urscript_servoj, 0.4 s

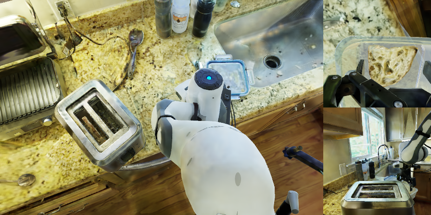R joints -12 7 -9 -140 2 148 -89, 454 -176 52, 0 0 -100, -91 41 0, 88. Camera 216 6 883, 37 -10 -92, -26 -97 0
servoj([-0.2121, 0.1275, -0.1517, -2.4434, 0.0308, 2.5883, -1.5487])
rq_move(0)

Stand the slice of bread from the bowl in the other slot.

servoj([-0.2164, 0.1715, -0.1459, -2.4451, 0.0521, 2.6338, -1.5740])
rq_move(1)
